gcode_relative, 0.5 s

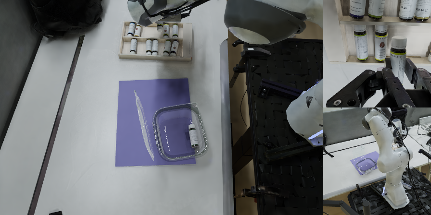R 497 -397 80, -1 -26 -96, 100 3 -1, 22. Camera 436 378 842, 3 -46 -89, -100 -7 0

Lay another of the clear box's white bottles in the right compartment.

G91 G1 X0.2 Y0.5 Z0.4 A0.0 B0.0 C0.0 S0.1
